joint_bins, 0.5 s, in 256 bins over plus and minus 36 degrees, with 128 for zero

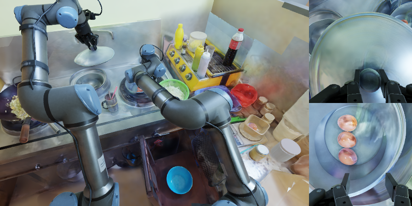R joints -56 -138 -49 -69 88 38, 795 59 112, 21 9 -97, -8 -99 -11, 55. L joints -73 -126 -28 -103 84 25, 772 366 392, 24 -4 -97, -17 -99 0, 30. Camera -72 -43 859, 67 3 -74, 5 -100 0

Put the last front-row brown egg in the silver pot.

114 172 87 128 129 114 159 128 128 128 128 128 128 1
